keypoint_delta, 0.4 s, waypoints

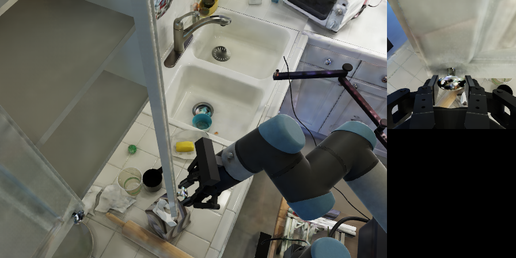R -15 743 286, -63 77 -10, -16 0 99, 32. Camera 1263, 0 85 53, 100 0 0

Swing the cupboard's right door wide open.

R532500518501500517506500453
